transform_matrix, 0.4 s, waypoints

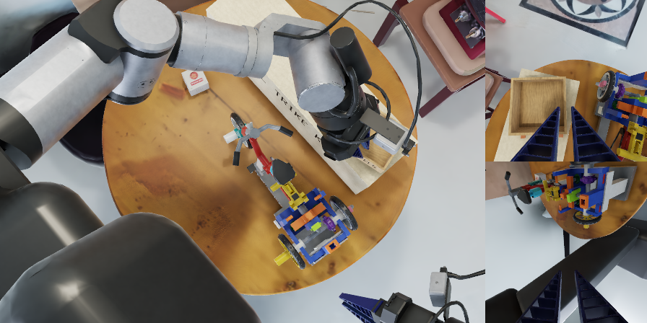R 250 -193 277, -23 78 -58, -14 -61 -78, 21. L 456 -33 220, 11 -53 -84, -97 -22 1, 18. Camera 166 -33 1312, 11 12 -99, 74 -67 0
right matrix: 0.964 -0.138 -0.228 0.250 0.098 -0.613 0.784 -0.193 -0.249 -0.778 -0.577 0.277; gripper: 0.021
left matrix: 0.197 -0.974 0.110 0.456 -0.817 -0.225 -0.531 -0.033 0.542 0.014 -0.840 0.220; gripper: 0.018

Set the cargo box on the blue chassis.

right matrix: 0.964 -0.138 -0.228 0.250 0.098 -0.613 0.784 -0.192 -0.249 -0.778 -0.577 0.277
left matrix: 0.191 -0.975 0.117 0.462 -0.818 -0.223 -0.529 -0.052 0.542 0.006 -0.840 0.184; gripper: 0.011
